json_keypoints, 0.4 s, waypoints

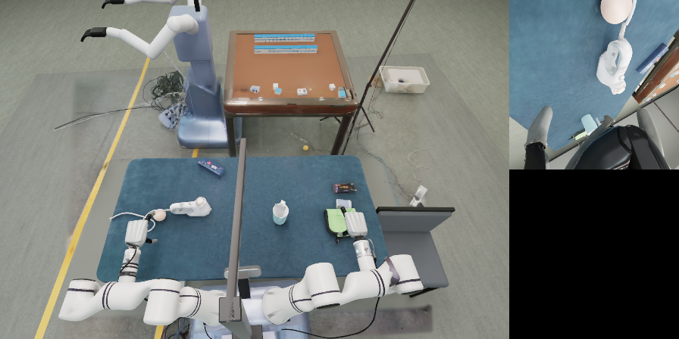R 335 -417 174, 44 48 -76, 88 -5 47, 104, tips -22 66 142, -29 158 145, -28 70 86, -43 79 73, -62 80 69. L 332 402 194, 44 -55 -71, 87 9 48, 100, tips 26 67 139, 37 158 147, 33 79 77, 44 85 63, 57 82 49. Camera -139 -34 1310, 56 -1 -83, -4 -100 -1
{"right": {"points": [282.3, -475.6, 265.5, 280.0, -414.7, 145.0, 389.0, -420.3, 203.8], "thumb": [-22.1, 66.1, 141.9], "index": [-28.7, 157.6, 144.6], "middle": [-27.6, 70.1, 85.8], "ring": [-43.3, 79.0, 73.4], "little": [-62.0, 79.9, 68.7]}, "left": {"points": [278.8, 468.7, 278.8, 384.2, 407.5, 222.9, 279.5, 397.3, 165.3], "thumb": [25.7, 66.5, 138.9], "index": [37.3, 158.0, 147.1], "middle": [32.9, 78.6, 77.2], "ring": [43.9, 84.6, 63.3], "little": [56.8, 82.1, 49.1]}}

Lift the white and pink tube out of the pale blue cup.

{"left": {"points": [293.1, 430.7, 274.6, 391.5, 363.6, 215.8, 290.1, 355.8, 165.0], "thumb": [25.6, 67.8, 138.5], "index": [38.0, 155.5, 147.5]}}
